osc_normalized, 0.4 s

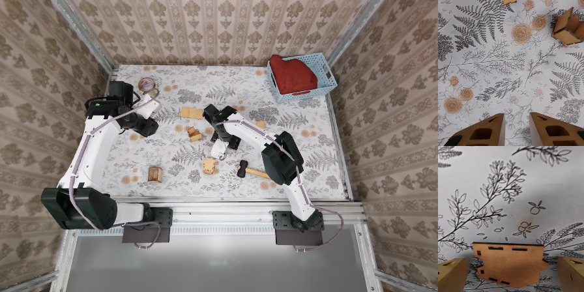R 327 -12 21, -1 -7 -100, 37 93 -7, 67. L 334 282 177, 28 -17 -94, -50 -87 1, 19. Camera 23 21 850, 33 0 -94, 2 -100 1

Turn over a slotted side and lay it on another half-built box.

[0.002, 0.008, -0.034, 0.001, -0.003, 0.004, -0.45, 0.000, 0.000, 0.000, 0.000, 0.000, 0.000, 0.58]
